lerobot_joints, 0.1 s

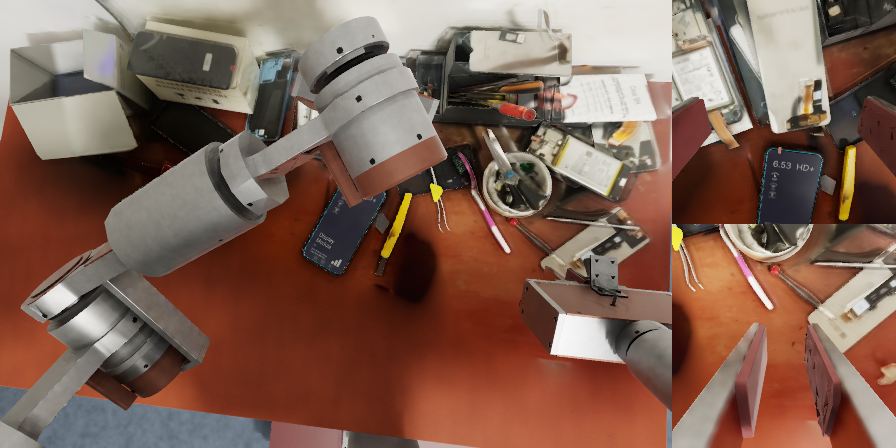R joints 142 -83 -124 -110 30 130 48, 411 -188 142, 35 0 -94, 0 -100 0, 20. L joints -139 -103 147 -69 -24 95 -43, 617 70 127, 25 -7 -97, -28 -96 -1, 84. Camera 399 61 661, 11 9 -99, 9 -99 -8
{"right_j1.pos": 142.0, "right_j2.pos": -82.6, "right_j3.pos": -124.0, "right_j4.pos": -110.2, "right_j5.pos": 30.1, "right_j6.pos": 129.9, "right_j7.pos": 47.9, "right_grip.pos": 24, "left_j1.pos": -138.7, "left_j2.pos": -102.8, "left_j3.pos": 146.9, "left_j4.pos": -69.0, "left_j5.pos": -24.1, "left_j6.pos": 94.7, "left_j7.pos": -42.6, "left_grip.pos": 100}

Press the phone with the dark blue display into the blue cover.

{"done": true}
